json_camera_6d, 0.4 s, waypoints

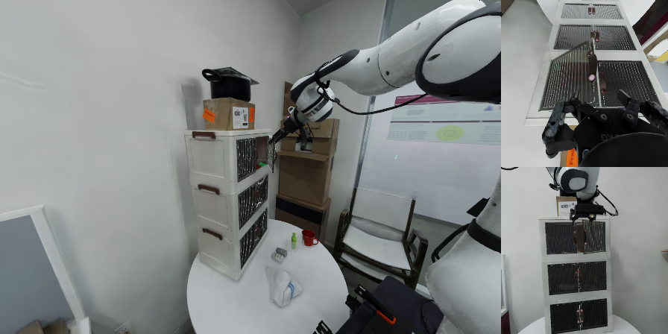R 113 -129 788, -64 56 52, -48 24 -85, 87. Camera 831, -2 -96 -26
{"arm": {"position": [0.113, -0.129, 0.788], "rotation": [0.601, 0.791, -0.117, -0.478, 0.238, -0.846], "gripper": 0.087}}

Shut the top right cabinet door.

{"arm": {"position": [0.066, -0.124, 0.779], "rotation": [0.607, 0.788, -0.102, -0.456, 0.240, -0.857], "gripper": 0.087}}
